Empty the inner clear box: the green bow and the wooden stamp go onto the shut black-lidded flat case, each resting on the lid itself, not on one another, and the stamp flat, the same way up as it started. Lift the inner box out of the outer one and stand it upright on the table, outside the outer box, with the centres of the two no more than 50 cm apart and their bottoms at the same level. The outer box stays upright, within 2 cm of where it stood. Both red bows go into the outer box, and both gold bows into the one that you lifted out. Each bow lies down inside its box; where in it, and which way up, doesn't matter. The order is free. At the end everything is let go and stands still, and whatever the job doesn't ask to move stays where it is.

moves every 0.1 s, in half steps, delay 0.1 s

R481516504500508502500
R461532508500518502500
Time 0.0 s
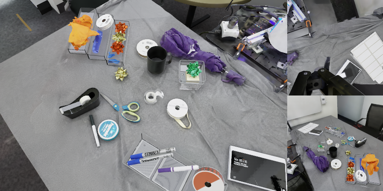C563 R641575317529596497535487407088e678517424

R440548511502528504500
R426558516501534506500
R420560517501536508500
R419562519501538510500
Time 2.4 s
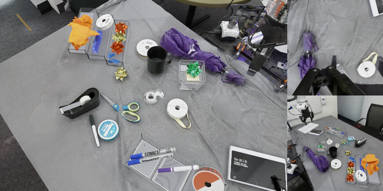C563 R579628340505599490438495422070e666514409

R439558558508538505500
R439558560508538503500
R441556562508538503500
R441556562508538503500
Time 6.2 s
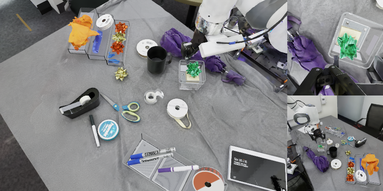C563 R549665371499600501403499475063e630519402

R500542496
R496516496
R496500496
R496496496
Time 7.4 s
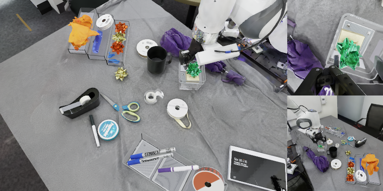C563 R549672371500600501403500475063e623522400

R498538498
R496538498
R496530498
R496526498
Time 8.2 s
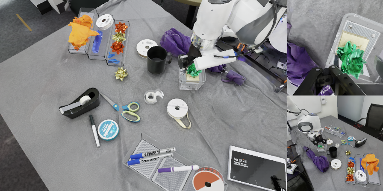C563 R549679371500600501403500475063e618525399

R500524500500500498460
R500518498500500498460
R498512498500500498460
R496508498498500500460
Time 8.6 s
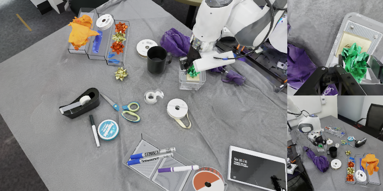C563 R550681371500600501403501475040e617526399

R496506498498500500460
R498506500500500500470
R500508500500500500476
R500506500500500500476
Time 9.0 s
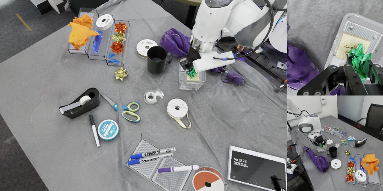C563 R549681371500600501403500475024e617526399

R500506500500500500476
R500506500
R500506500
R500506500
R500506500
R500506500
R500506498
R500506498
R500506498
R500506498
R500506498
R500506498
R500506498
R500506500
R500506500
R500506500
R500506498
R500506498
R506490501
R514474504
R514450504
R516424504
R518398504
R520380502
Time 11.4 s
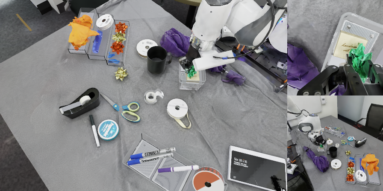C563 R548677371499600501403499475024e620525399

R525374491498492498490
R530376481498484496490
R545402461498478496490
R559426444500476496490
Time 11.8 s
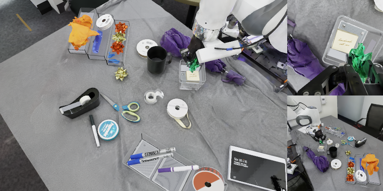C563 R548663368499600501404499471024e629520400

R568450429500478496490
R577466426500482496490
R579474428500484496490
R580478433500486496490
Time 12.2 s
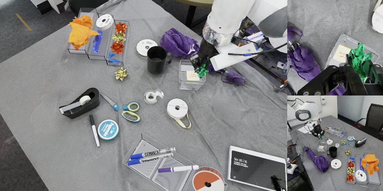C563 R554659355498600500408499461024e634518399

R580478435500486496490
R578476434500486496490
R576476436500486496490
R576476436502486496490
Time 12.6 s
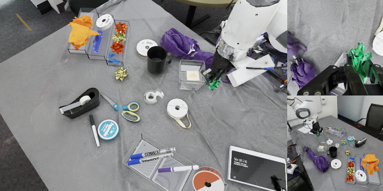C563 R562660342499600500412499453024e635518396

R574478436502486498490
R572478436502486498490
R568478435502486498490
R564480435502484498490
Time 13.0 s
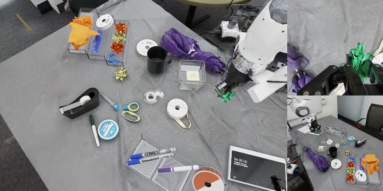C563 R572659331499600499416499446024e637518394

R560480434504484498490
R558482432504484498490
R556486430504484498490
R554488430504484496490
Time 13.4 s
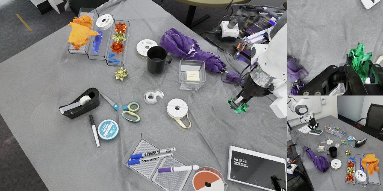C563 R580658319499600498421498439024e638519391

R554490430506484497490
R552490429506484497490
R552490427506484499490
R552490427506484499490
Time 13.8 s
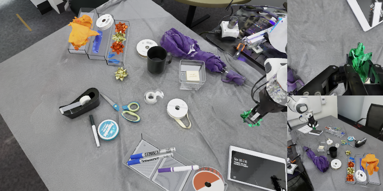C563 R588658307499600498426498433024e637520387

R552490427506484499490
R552490427506484499490
R550488427506484499490
R550488427506484499490
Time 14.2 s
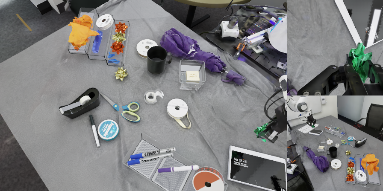C563 R596659295499600498432498427024e635522382

R550492427506486499490
R550494427506486499490
R548504427506484499490
R546512429506482499490
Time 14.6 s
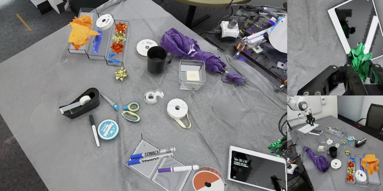C563 R604660283500600498438498422024e633526376

R532508451504488498490
R524518464504488498490
R515522476506488501490
R513524477504486500490
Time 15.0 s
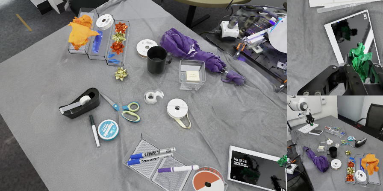C563 R609664276501600499444499417024e630530371

R510516481504488500490
R506514485502492502490
R501510488502492502490
R499508490502494502490
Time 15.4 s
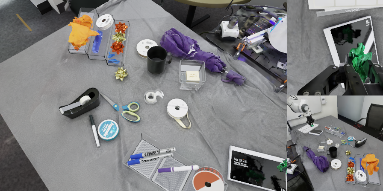C563 R610670274501600500447501415024e628533367

R499506492500494502490
R499504492500494502490
R499502492500494502490
R499500492500494502490
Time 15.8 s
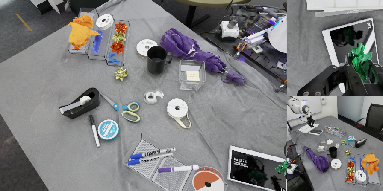C563 R611673273501600501449501414024e627535365

R499498492500494504490
R497492494
R496488496
R496482496
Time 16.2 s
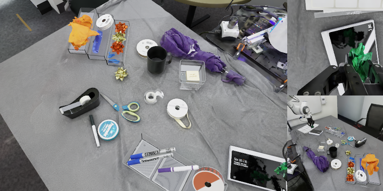C563 R611675272501600501450501413024e627536364

R494480497
R494480497
R496482500
R498484504
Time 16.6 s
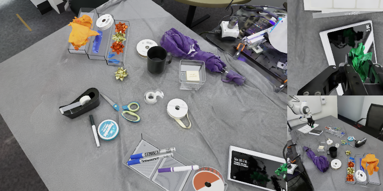C563 R611674271500600500450500413024e627536364

R499488508
R499490510
R501494510
R501496512
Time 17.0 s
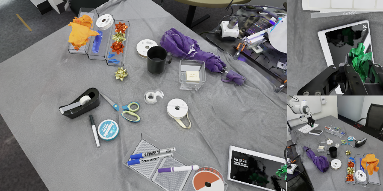C563 R611673271500600499451499413024e627536364

R503500510
R503500510
R503502506
R502502504
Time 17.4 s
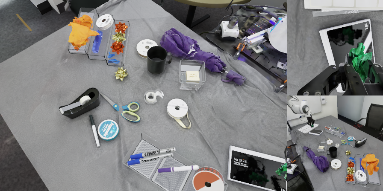C563 R611673272499600500451500413024e628535364

hold
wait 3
R500518496
R501538494
R501552490
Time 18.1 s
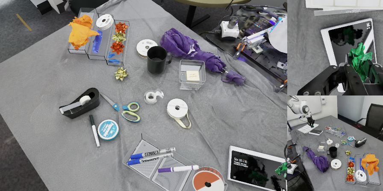C563 R611673273499600501451501413024e628536364

R502560484
R502562478
R501550476
R499542474
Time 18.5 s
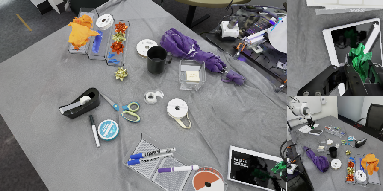C563 R611679274500600502452502412024e627538362

R497536472
R495534469
R496536467
R496538467
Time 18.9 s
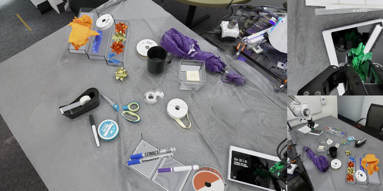C563 R611682274500600502453502412023e626540360

R498540468496504500490
R497536470496504500490
R497528470496504500540
R497524472496504500540
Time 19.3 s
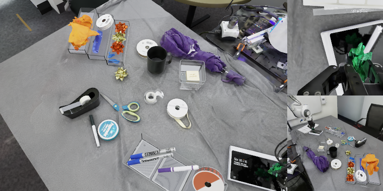C563 R611685274500600503453503412023e626541359

R497520472494504501540
R497518473496504502539
R497518473496504502530
R498518478496504500520
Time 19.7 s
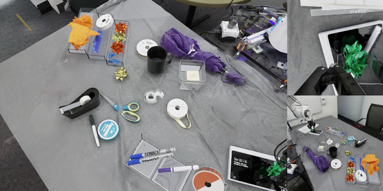C563 R611685272500600502452501412061e625542358

R498514484498504500511
R497508492
R498502496
hold
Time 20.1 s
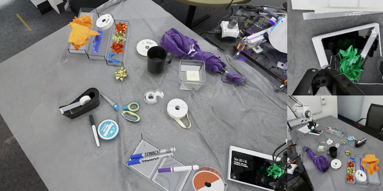C563 R611688270500600501451501413072e624544357

R500494502
R502494504
R502496504
R501496506
R499496506
R499496506
R499496506
R502496504
R502496504
R502496504
R501496506
R501496506
R501498506
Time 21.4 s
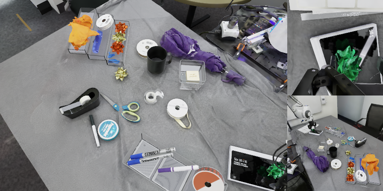C563 R611687269500600500451500413072e624544357

R501498506
R502500504
hold
hold
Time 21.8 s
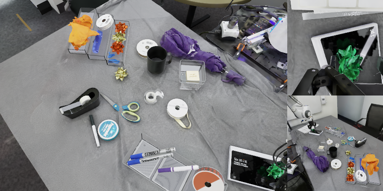C563 R611687270500600501451500413072e625544357

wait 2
R503484506
R505468513
R504444515
R507426513
R507410511
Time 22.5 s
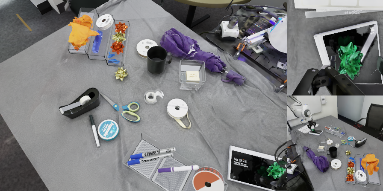C563 R610682271498600501450500413072e627540359

R505402509
R501406510501482494500
R495414511501466494500
R485436526501454494494
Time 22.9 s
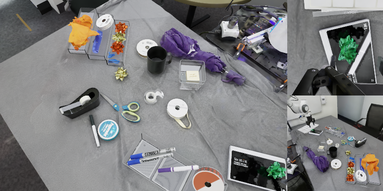C563 R611668271498600501454500411072e630534365

R477456542503448494494
R469474563503448494492
R463486576503450492500
R462492584501454494495
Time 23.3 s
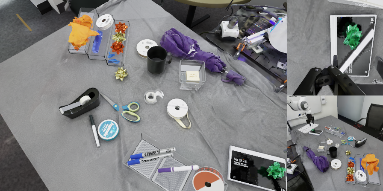C563 R606662278498600503477503403063e631529372

R462494586501456494500
R464494585498454496495
R465494581496452496500
R465494579496450496495
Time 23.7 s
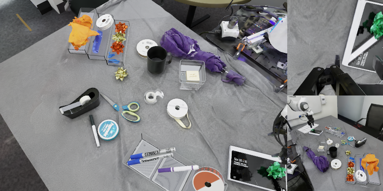C563 R599662292499600506498506400057e631526378

R463494578496448498500
R461496576496448498495
R461496576496448498500
R461496576494448499494
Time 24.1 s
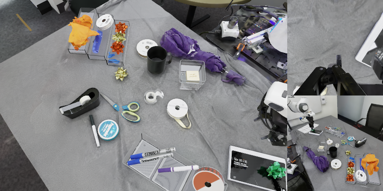C563 R593662306499600508522508403052e633522384

R461494574494448499500
R461494574494448499495
R459494574496448500500
R457494574496446502494
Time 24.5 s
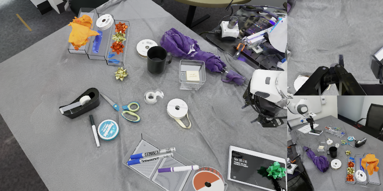C563 R587663319498600509545509411047e635520389

R455494573496446502500
R455496573496448502494
R453496575496448504500
R451496575494448503495
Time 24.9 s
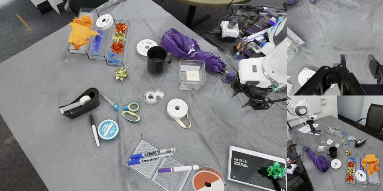C563 R581663331496600509565509425041e638518393

R451496575494446503500
R451494575496446504495
R451494575496446504500
R450494573496450504495
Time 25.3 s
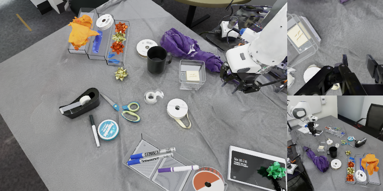C563 R575663344494600508582509443035e640517397

R450496573495452506500
R450496573495456506500
R452498567495460506500
R460498550496468504500
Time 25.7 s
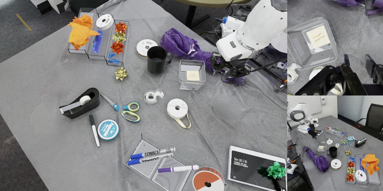C563 R569663357492599506591510461032e641516400

R464500538496468504495
R468500531495468506495
R469502527493470505495
R471502523495472506500
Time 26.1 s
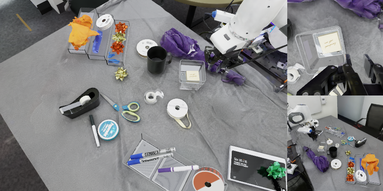C563 R566664363491599505596510473027e641516401

R474500515495478506500
R477504507495480506500
R479510504495478506500
R479514504496476504500
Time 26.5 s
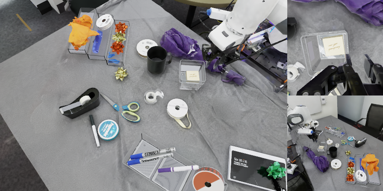C563 R564664366490599504598510481027e640516402

R479518504496476504500
R477522504496476504500
R478520500496480504500
R478516498496486504500
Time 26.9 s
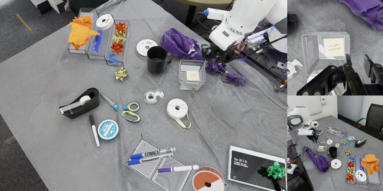C563 R564666368490599502599511489027e640516402

R478512496496490504500
R479508494498490504500
R479508494498492504500
R479508494498492504500
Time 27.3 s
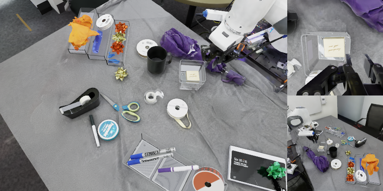C563 R564666368489599502599511492027e638517402

R483508494498494502500
R487506494
R489504493
R491500491
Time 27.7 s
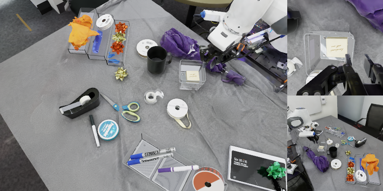C563 R562667368488599501599512494027e637517402

R495498493
R498498496
hold
R504498502
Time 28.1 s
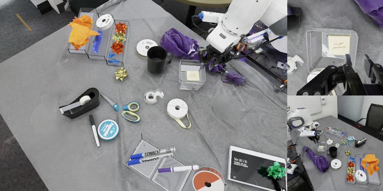C563 R561667367488599500599512495027e635517402

R504498502
R504498502
R504498502
R504498502
R504498502
R504498502
R504498502
R502510502500504500500
R498522500
R498530500500506500500
R496536498498506500500
R491536495498506502500
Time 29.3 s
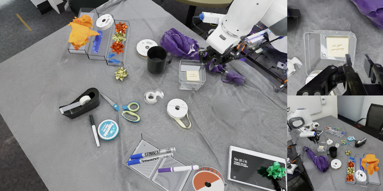C563 R562670368489599502599511493027e634518402

R487528490496506502500
R487526488496504504500
R489524487
R491526487
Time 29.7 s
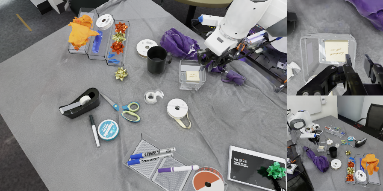C563 R562673368489599502599511492027e630519402

R493528487
R494522485
R494516485
R492510485
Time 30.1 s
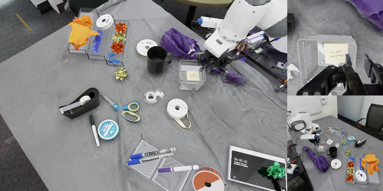C563 R562675369489599502599511491027e628520401

R492508485
R491506487
R493506487
R495506489
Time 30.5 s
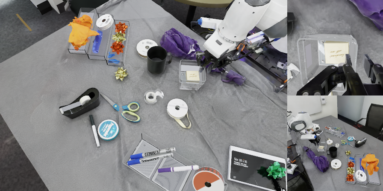C563 R562675368488599502599512491027e627521401

R497506492
R496504496500500500474
R498502498500500500474
R498500500500500500476
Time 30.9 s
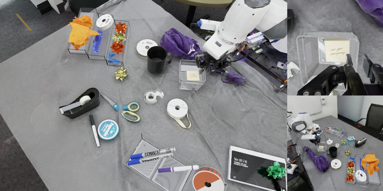C563 R561676367488599501599512491014e626521401

R500498502500500500486
hold
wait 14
R508482503
R515466506
